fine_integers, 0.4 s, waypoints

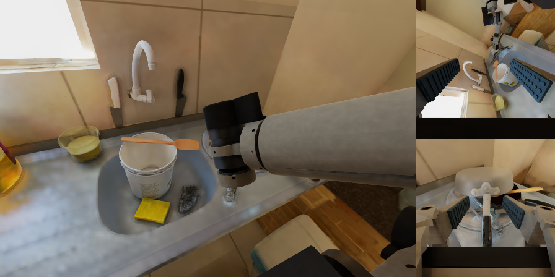R 490 -319 134, 65 -58 -48, -67 -74 0, 55. L 406 273 381, 20 -95 -24, -48 12 -87, 76. Base. Head -24 39. Camera 159 -19 484, 69 -35 -63, -39 -92 8
49019,-31929,13422,22708,-8706,13414,5518,40567,27324,38101,7806,-22248,18282,7560,0,0,0,-4186,6790

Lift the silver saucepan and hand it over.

49342,-32568,11825,20881,-8153,15316,5514,40552,27285,38147,7784,-22255,18286,7560,-2,-1,-32,-4185,6787
